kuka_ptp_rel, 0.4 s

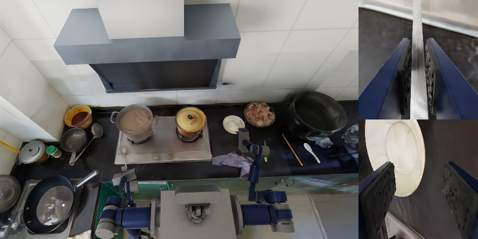R joints -81 84 104 -117 12 85 81, 558 -367 84, 68 -1 -73, -73 0 -68, 40. L joints -64 -106 107 -148 33 85 -10, 343 440 32, 59 19 -78, 30 -95 -1, 11. Camera -86 47 1338, 54 1 -84, -2 -100 -3

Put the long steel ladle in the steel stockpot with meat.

R: GRIP(39.9)
L: PTP_REL {A1 -9.32, A2 -3.32, A3 1.42, A4 1.32, A5 6.99, A6 11.08, A7 -1.55}
L: GRIP(0.0)
